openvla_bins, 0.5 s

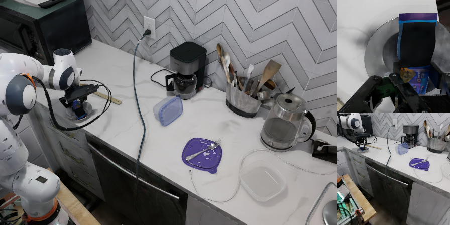R -464 -24 1459, -6 67 74, -80 40 -44, 42. Camera 1055, 0 -71 -70

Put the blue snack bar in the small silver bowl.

128 128 129 128 128 128 130
